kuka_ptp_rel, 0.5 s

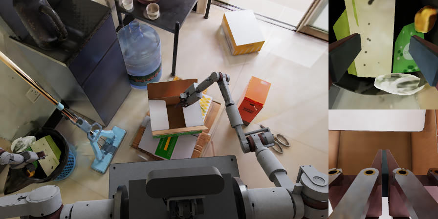R joints 142 -92 -102 -41 41 90 -84, 574 -58 200, -6 54 -84, 100 7 -2, 0. L joints -128 12 -19 121 -68 -50 -59, 290 651 298, 20 12 -97, -47 88 1, 59. Camera -31 40 1503, 41 -2 -91, -7 -100 -1

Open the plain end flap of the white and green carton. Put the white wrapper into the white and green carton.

R: PTP_REL {A1 0.09, A2 -0.03, A3 -0.03, A4 0.12, A5 0.03, A6 0.10, A7 -0.04}
L: PTP_REL {A1 -1.99, A2 -0.30, A3 3.07, A4 -0.76, A5 1.38, A6 1.28, A7 -0.82}
L: GRIP(59.5)
